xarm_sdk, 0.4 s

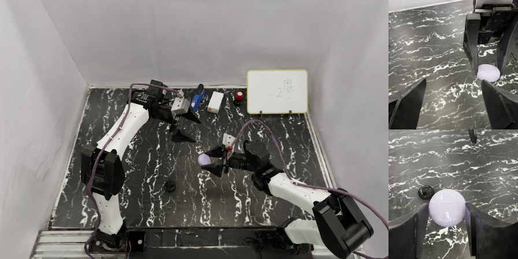R 253 -18 175, 25 96 -13, 97 -26 -1, 50. L 338 19 245, -23 -94 -23, -97 24 -1, 79. Camera -123 31 975, 53 -1 -84, -1 -100 0
right.set_servo_cartesian([253.0, -18.1, 174.6, -176.5, -82.5, 71.6])
right.set_gripper_position(467)
left.set_servo_cartesian([337.8, 18.8, 245.4, -178.6, -76.6, -105.3])
left.set_gripper_position(747)

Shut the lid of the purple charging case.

right.set_servo_cartesian([232.5, 27.1, 126.4, -178.6, -68.5, 70.1])
right.set_gripper_position(361)
left.set_servo_cartesian([336.1, 19.9, 249.1, -176.7, -77.1, -107.5])
left.set_gripper_position(757)
